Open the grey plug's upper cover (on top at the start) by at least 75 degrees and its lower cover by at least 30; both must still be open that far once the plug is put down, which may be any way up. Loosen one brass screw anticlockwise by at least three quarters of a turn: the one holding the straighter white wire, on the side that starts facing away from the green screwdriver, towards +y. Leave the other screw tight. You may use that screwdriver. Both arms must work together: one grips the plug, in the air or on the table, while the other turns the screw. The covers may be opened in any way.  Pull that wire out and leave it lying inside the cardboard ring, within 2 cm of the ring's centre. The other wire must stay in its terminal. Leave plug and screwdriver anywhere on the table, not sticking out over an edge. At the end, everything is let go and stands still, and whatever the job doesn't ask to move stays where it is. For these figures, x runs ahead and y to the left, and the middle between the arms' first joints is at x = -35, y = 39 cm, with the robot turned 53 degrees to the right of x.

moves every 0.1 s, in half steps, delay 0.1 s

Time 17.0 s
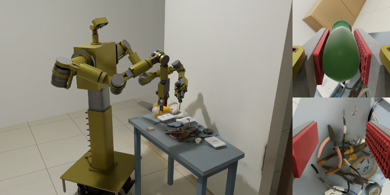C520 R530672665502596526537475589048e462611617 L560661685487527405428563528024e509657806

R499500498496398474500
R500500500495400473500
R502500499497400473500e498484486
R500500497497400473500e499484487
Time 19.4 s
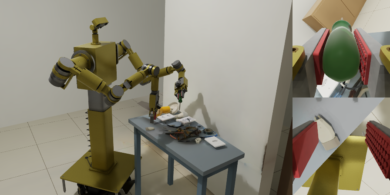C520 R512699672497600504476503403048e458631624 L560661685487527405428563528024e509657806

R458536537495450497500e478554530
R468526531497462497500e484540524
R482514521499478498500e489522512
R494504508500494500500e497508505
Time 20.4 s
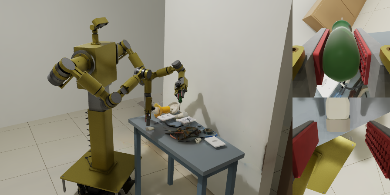C520 R504707680499600500512500401048e453643630 L560661685487527405428563528024e509657806

R484574506e474542501
R487540503e487522501
R496510501
hold
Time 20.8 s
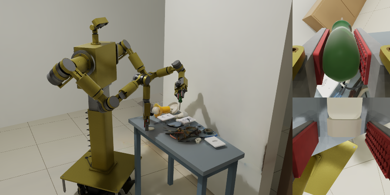C520 R502718681499600500514500401048e450648631 L560661685487527405428563528024e509657806

hold
hold
R499500498500500500486
R499500498500500500486
R500500500500500500460
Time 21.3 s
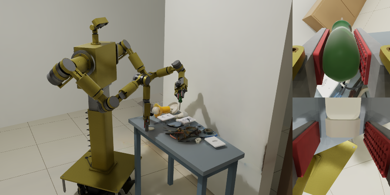C520 R502718681499600500514500401038e450649630 L560661685487527405428563528024e509657806

R500500500500500500468e495510510
R500500500500500500478e494510508
R500500503500500500478
R500500500500500500478
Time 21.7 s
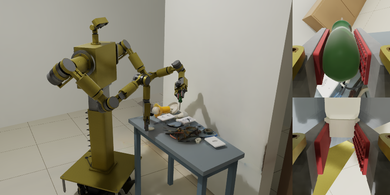C520 R502718681499600500514500401023e450649631 L560661685487527405428563528024e509657806

R502482496
R503462495500502500490
R518440479507508502490
R531426459513510502490
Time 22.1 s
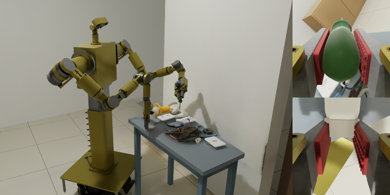C520 R502713679498600501512501401023e451647630 L560661685487527405428563528024e509657806

R540426446513514502490
R544428440514516504490
R544428440517514504490
R544428440515514502490
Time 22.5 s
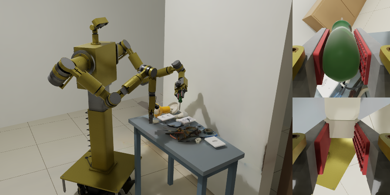C520 R510697669496599512502512401023e454639623 L560661685487527405428563528024e509657806

R544428438515516502490e516432446
R542428439517516504490e513424446
R533444447511512504490
R525462465507510502490
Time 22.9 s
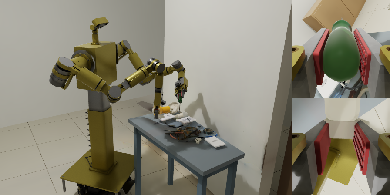C520 R519682657495597524491524403023e457626613 L560661685487527405428563528024e509657806

R512482484
R503496495
hold
hold
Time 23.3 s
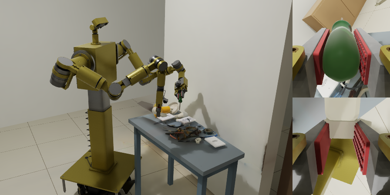C520 R521678653496596526488526404023e458622612 L560661685487527405428563528024e509657807

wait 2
L498502501499500498490e498502501
L494506502498502489490e494508505
L488510505499506477490e489514509
L481514509496508469490e483520515
L475518511494510460490e477528523
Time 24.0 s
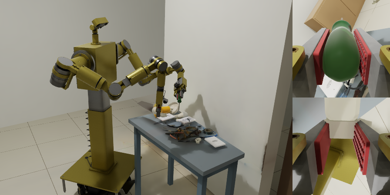C520 R521678653496596527488526404023e458622612 L558662685487527405437572529024e507659808

L468522512494510454490e473532524
L461520513495512449490e468534528
L454518514494514444490e467534529
L451516514492514446490e465532530
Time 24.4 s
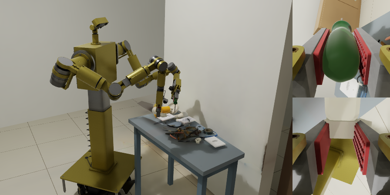C520 R521678653496596527488526404023e458622612 L551665688489527404471591529024e501666813

L450514512492514448490e466530528
L447510512492514448490e466528528
L450506512492514454490e469524525
L454504511493512458490e472520522
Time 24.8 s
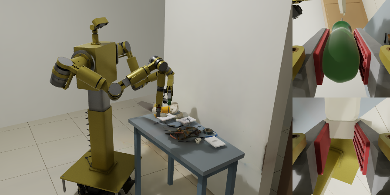C520 R521678653496596527488526404023e458622612 L540667690489525404512596524024e494672819

L463502509495510467490e476516518
L468502506496508477490e481512514
L481500503497504487490e488508511
L491500502e494504505
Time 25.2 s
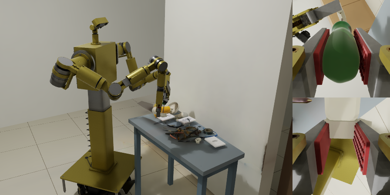C520 R521678653496596527488526404023e458622612 L533667692488524404534592519024e490675822

hold
hold
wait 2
R497498503e501500502
R494496508e500502503
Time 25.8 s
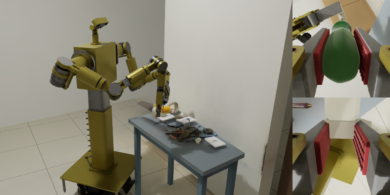C520 R521678653496596527488526404023e458622612 L532667692488524404536592518024e489675823

R494498511e500504503
R495498507e500502503
hold
hold
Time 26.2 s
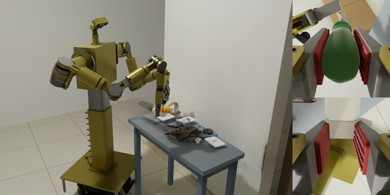C520 R520678655496596527487526404023e458623612 L532667692488524404536592518024e489675823

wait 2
R500500503
R501500504
R501500504
R501500504
R500498506e501484489
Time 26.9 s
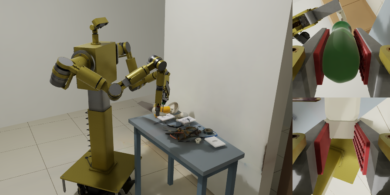C520 R520678656496596527488526404023e458623612 L532667692488524404536592518024e489675823

R500498506e501482486
hold
R501500502
R501498504
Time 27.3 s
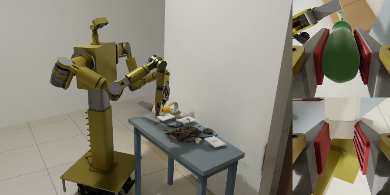C520 R520678656496596527487526404023e458621611 L532667692488524404536592518024e489675823

R501498504
R501498504
R500498506e501484492
R500500500
